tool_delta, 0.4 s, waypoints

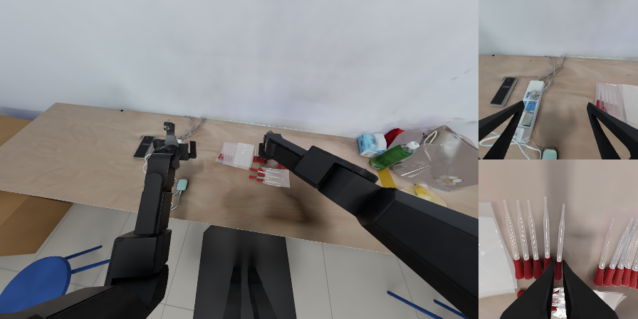R 142 627 368, 2 100 5, 99 -1 -14, 12. L -247 446 335, -9 54 84, 99 13 2, 99. Base. Camera 643, -1 87 50, 100 1 0

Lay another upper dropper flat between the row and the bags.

R536500467501501496501 L500500500500500500500 B500500500
